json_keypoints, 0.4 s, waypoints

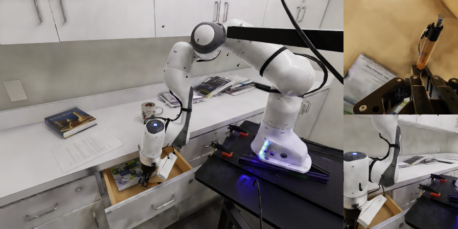R 415 359 -126, 18 5 -98, -31 95 -1, 12. Camera -49 747 555, 55 -69 -47, -78 -62 0
{"arm": {"points": [393.8, 353.2, -8.3, 420.4, 343.9, -126.1, 410.5, 373.8, -126.5]}}

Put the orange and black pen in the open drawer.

{"arm": {"points": [395.3, 358.1, -24.7, 418.4, 353.5, -142.9, 411.4, 375.1, -142.9]}}
